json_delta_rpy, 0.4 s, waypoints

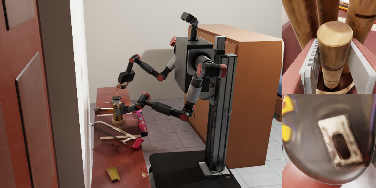R 429 -659 75, 26 -36 -90, -81 -59 0, 67. L 476 -61 85, 40 -78 -47, -89 -45 0, 22. Camera 514 1775 889, -9 -93 -34, -99 10 0

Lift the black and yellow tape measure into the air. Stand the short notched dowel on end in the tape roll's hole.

{"right": {"grip": 0.80}, "left": {"position": {"x": 0.0, "y": 1.5, "z": -2.2}, "rotation": {"roll": 0.1, "pitch": 0.0, "yaw": 0.0}, "grip": 0.49}}
